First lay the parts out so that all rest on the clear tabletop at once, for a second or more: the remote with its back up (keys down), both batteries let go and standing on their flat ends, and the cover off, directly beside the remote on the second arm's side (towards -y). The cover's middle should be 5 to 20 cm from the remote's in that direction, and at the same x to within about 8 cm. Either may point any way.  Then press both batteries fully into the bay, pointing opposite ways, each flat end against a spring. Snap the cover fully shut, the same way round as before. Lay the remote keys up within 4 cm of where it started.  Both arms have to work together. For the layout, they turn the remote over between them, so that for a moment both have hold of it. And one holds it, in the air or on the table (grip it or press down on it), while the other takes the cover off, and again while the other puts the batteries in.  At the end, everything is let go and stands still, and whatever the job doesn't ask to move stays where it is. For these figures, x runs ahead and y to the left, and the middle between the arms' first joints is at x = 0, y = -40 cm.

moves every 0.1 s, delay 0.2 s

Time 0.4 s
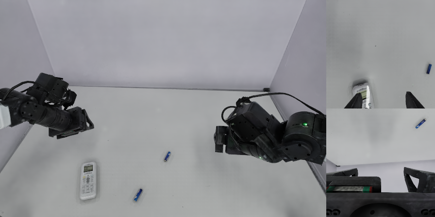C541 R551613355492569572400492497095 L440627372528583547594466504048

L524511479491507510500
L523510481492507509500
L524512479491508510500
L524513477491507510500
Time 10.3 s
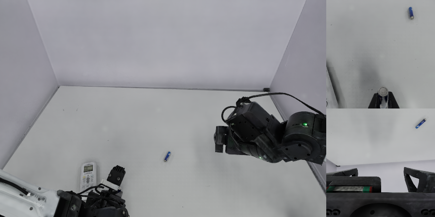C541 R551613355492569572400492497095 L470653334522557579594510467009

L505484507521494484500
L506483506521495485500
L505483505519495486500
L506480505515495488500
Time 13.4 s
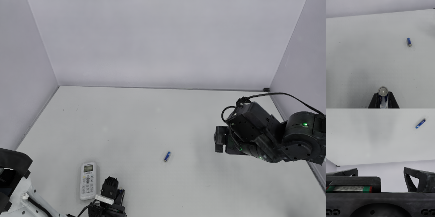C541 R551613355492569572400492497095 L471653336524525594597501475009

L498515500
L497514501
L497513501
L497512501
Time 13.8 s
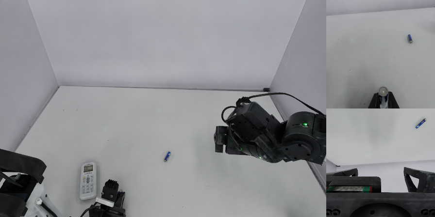C541 R551613355492569572400492497095 L471656336525525594597500475009

L497514500
L497513500
L497510500
L497508501
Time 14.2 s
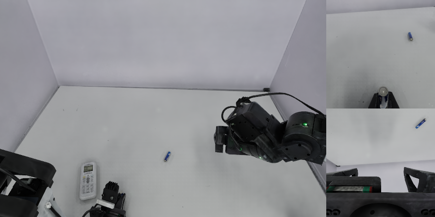C541 R551613355492569572400492497095 L471658336525525594597499474009

L497506501
L496507501
L496507500499500503500
L496507500499500503500
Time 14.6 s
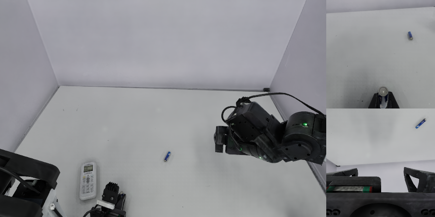C541 R551613355492569572400492497095 L471659336525524594597499474009

L496507500499500503500
L496506500499500503500
L497505500
L497505500
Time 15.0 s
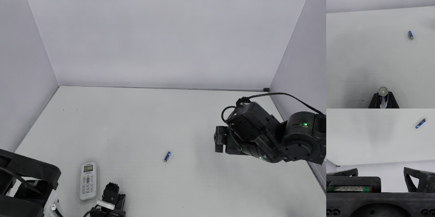C541 R551613355492569572400492497095 L471659336525525594597499474009

L497505500
L497505499
L498505499
L498504499
L498504500
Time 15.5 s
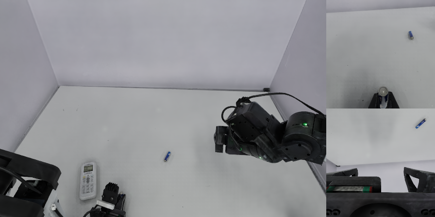C541 R551613355492569572400492497095 L471659336525525594597498475009

L498504500500501503500
L499504500500501503500
L499504499500501503500
L499503499
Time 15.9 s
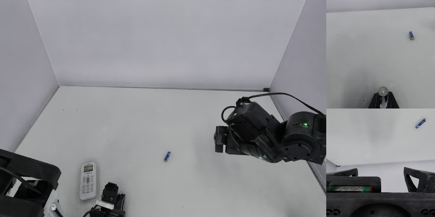C541 R551613355492569572400492497095 L471659336524524594597498475009

L500503499499501502500
L500503500499501503500
L500503500499501503500
L500503499499501503500
L500503499499502502500
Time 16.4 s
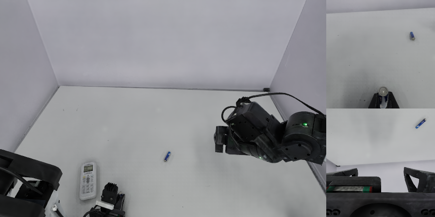C541 R551613355492569572400492497095 L471659336524524594597499476009

L500503499499502502500
L500503499
R495504502500493496460 L500502500499501501500
R490507504499486493460 L500500502500499500500
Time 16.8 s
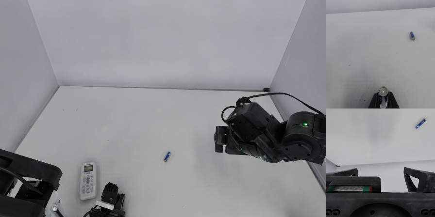C541 R551613355492569572400492497095 L471659336524524594597499476009

R484511505499479489463 L500500502500499500525
R482514507498475488488 L500500502500499500525
R479516507498473487492 L500499502501499499520
R478515507498472487500 L503495502501499497500
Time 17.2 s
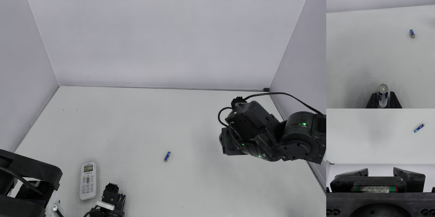C541 R549614356489570571401498487049 L470660336524525594597501475023

R477515507499471487500 L504495501501499497500
R477515506499471487500 L504496501
R478513506499472488500 L503481501
R479511506499473489500 L503466502
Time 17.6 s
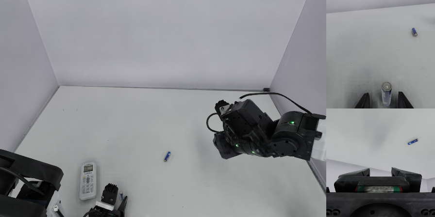C541 R544618358482574565407510463044 L470661336523525594597502476034

R481507505500478492500 L503461502
R480504506500477493500 L501455503495497495540
R477502508501476494500 L496458503490494496540
R475502510501473493500 L490465505483492497529
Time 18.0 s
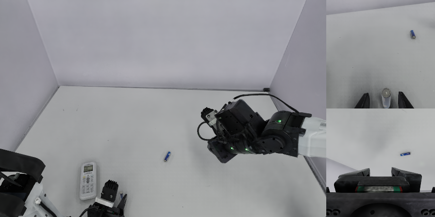C541 R540624359478579558420520443044 L470656336524527593597503474040

R473500511501472492500 L485470505479490496500
R472498511501471492500 L476482506476489498500
R472498511501471492500 L472489505475489500500
R474500509500471492500 L473491504474490499500
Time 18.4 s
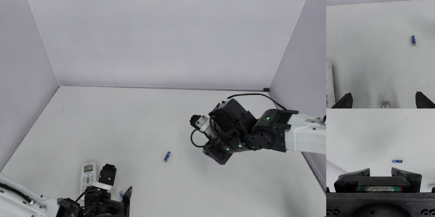C541 R536628360475583550438526426044 L468647337519542588598498480076

R476503508500471491500 L476490503474490497500
R477504506499471490500 L479489503475490495500
R478505506499471489500 L482489503475491495500
R479505506499471489500 L483490503475491495500
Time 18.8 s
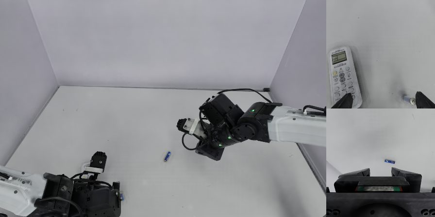C541 R529631363472586543461531413044 L458647339508566575600499491076

R480506505498471489500 L485490503476492494500
R482506505498471489500 L486489502476493494500
R482506505498471489500 L487489502477494494500
R483507504498472489500 L488489504477495494500
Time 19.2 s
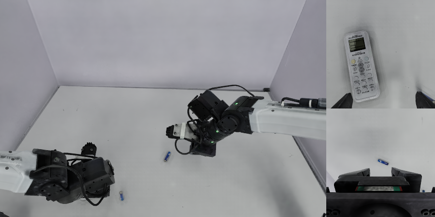C541 R523634365473590535488533406044 L449649340499584554600498505076

R483508503497472488500 L489490505477496495500
R484509503497472488500 L489493505477497495500
R484509502497471488500 L490497504477497496500
R485510500496471488500 L491503503477497496500
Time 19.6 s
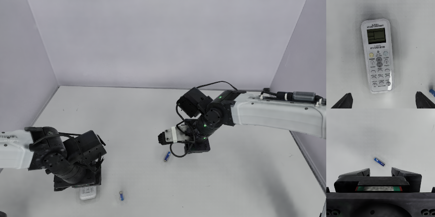C541 R518638367477593527516532406044 L442649341496596529599499517076

R486510499496472488500 L492505504478497496500
R487510499496473488500 L499501505486499496500
R488511497496473488500 L504496506495502496500
R488511495496473488500 L508491506502504496500
